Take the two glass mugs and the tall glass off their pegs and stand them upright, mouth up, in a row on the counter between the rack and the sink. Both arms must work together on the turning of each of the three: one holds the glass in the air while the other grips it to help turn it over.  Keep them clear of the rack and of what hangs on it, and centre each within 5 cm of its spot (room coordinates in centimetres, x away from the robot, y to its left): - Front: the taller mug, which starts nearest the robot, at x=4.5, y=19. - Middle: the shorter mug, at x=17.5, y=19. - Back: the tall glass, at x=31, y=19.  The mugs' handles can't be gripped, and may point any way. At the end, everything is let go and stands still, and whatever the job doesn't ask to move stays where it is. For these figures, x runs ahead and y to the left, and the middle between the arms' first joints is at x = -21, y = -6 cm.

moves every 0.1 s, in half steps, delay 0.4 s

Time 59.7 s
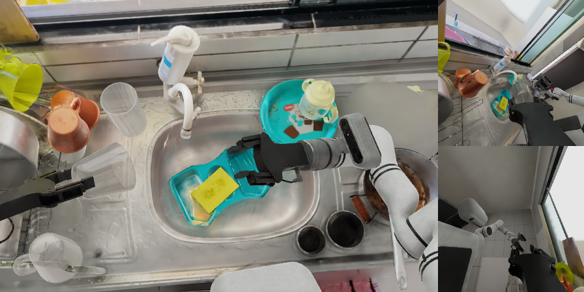C570 R511649294416451476474497597038e590666269 L450656291573547549567439458060e412584215

R446492499 L520490502514504475490
R456498494 L518490502512506475490
R463504491 L516490503512506475490
R465506487 L518492502512506477490
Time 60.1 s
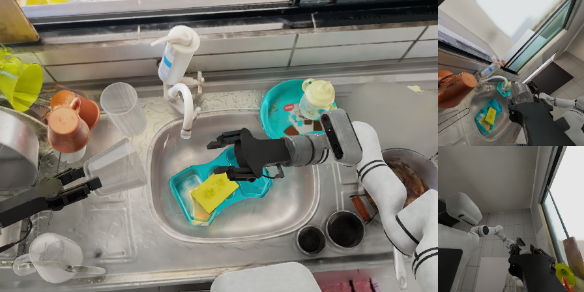C570 R501648296416451476475497597038e586665270 L455655291584522550549431447060e404601217

R477504490 L512492499507504485490
R483504489 L510492501507502489490
R485504489 L508490501507502489490
R485504489 L508490501507502487490
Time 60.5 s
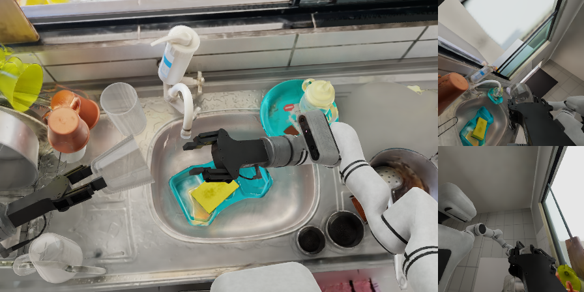C570 R492648295416451477475497597038e580666271 L458654291588504548536429440060e402614219

R487504493 L508492503507502489490
R487504493 L508492501507502489490
R485504491 L508492501507502489490
R485504491 L506492501505504490490
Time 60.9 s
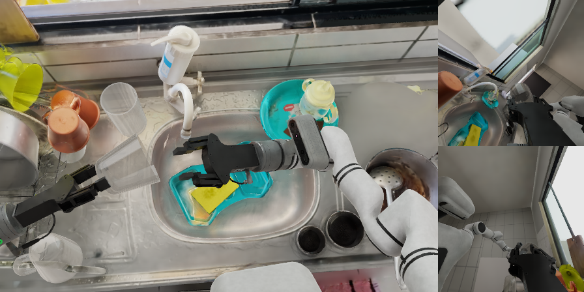C570 R489649293416451476475497597038e579666270 L460654291589495546529429436060e401621220

R491504493e502496504 L504492500503502492490
R496502496e503494506 L502494500
R502498504 L500494500
L500494500
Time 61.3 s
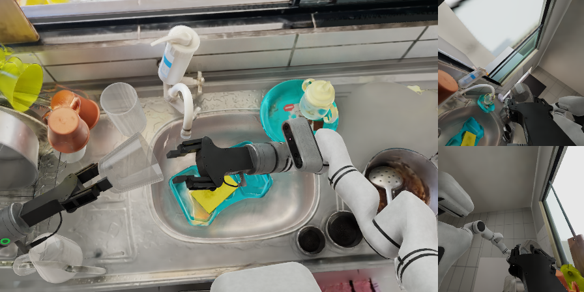C570 R486649292416451477475497597038e577667269 L461653291589487544524430433060e402626221

L500494500
L500496500
hold
hold
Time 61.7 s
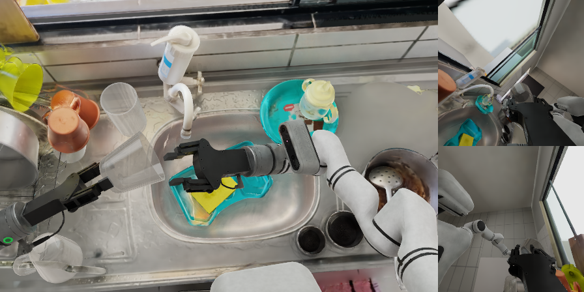C570 R485649291416451476474497597038e578666270 L462653292589485544522430432060e402628222

hold
hold
R488502495500500500490
R477502490500498500490
